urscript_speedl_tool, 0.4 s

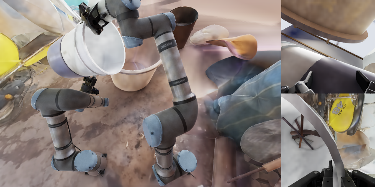R -284 307 621, -81 45 38, -44 -89 11, 9. L -366 662 658, 39 -58 72, -70 32 64, 88. Camera 1058, -2 83 56, 100 2 0

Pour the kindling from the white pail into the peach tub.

speedl(in_tool([-0.128, 0.000, -0.003, -0.25, 0.06, 0.01]), a=5) # right
rq_move(255) # right
speedl(in_tool([-0.017, 0.100, 0.100, -0.02, 0.05, 0.28]), a=5) # left
rq_move(0) # left
